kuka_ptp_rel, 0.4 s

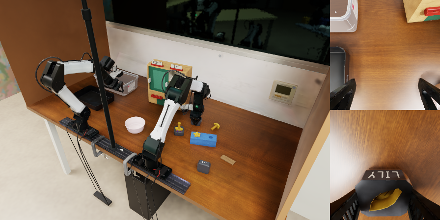R joints 0 136 106 -60 0 -105, 457 -249 18, 1 0 -100, 96 27 1, 60. L joints 1 64 48 -41 3 -2, 288 237 166, 53 -6 -85, 0 -100 7, 87. Camera -598 -742 901, 67 47 -57, 57 -82 -1

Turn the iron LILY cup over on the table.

R: PTP_REL {A1 -0.09, A2 0.41, A3 0.74, A4 -0.33, A5 0.02, A6 -0.05}
R: GRIP(19.7)
L: PTP_REL {A1 0.06, A2 0.01, A3 0.13, A4 -0.09, A5 0.07, A6 0.12}
L: GRIP(87.2)
